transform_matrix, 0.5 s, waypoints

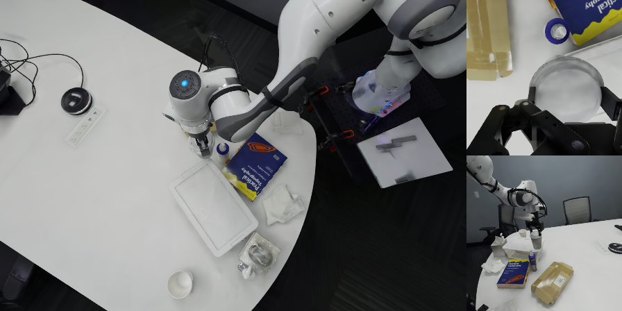R 678 -51 280, 0 1 -100, 9 100 1, 77. Camera 698 256 1096, -11 -26 -96, -92 39 0
matrix: -0.996 0.092 0.003 0.678 0.092 0.996 0.007 -0.051 -0.002 0.008 -1.000 0.280; gripper: 0.077

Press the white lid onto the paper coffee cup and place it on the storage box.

matrix: -0.993 -0.122 -0.001 0.721 -0.122 0.993 -0.003 0.107 0.002 -0.003 -1.000 0.286; gripper: 0.067
